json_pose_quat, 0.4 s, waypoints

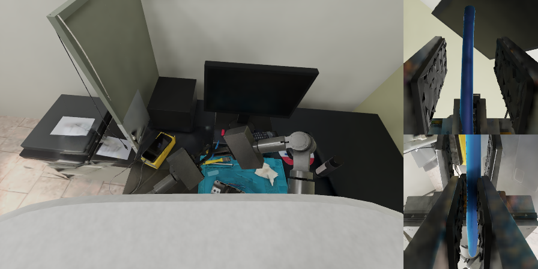R 407 -60 264, 21 75 -63, -45 -49 -74, 7. L 435 -37 233, 59 -79 15, 45 48 75, 29. Base. Camera 63 0 909, 56 0 -83, 0 -100 0
{"right": {"position": [0.407, -0.060, 0.264], "rotation": [0.433, -0.863, 0.259, 0.007], "gripper": 0.007}, "left": {"position": [0.435, -0.037, 0.233], "rotation": [0.758, 0.509, 0.406, -0.026], "gripper": 0.029}, "base": [0.000, 0.000, 0.000]}

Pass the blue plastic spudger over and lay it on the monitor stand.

{"right": {"gripper": 0.003}, "left": {"position": [0.441, -0.051, 0.239], "rotation": [0.758, 0.508, 0.407, -0.025], "gripper": 0.027}}
